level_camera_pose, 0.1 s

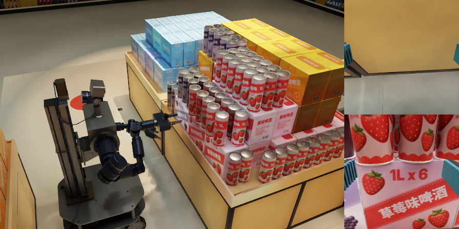R 41 1208 1721, 94 0 34, 34 0 -94, 77. L -118 1670 2113, 72 65 25, 34 -1 -94, 92. Base. Camera 1241, 0 56 83, 100 0 0
R510802680594500534534500406077 L470918778572565525534499406092 B500500500

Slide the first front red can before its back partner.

R510802680594500534534500406075 B506508500
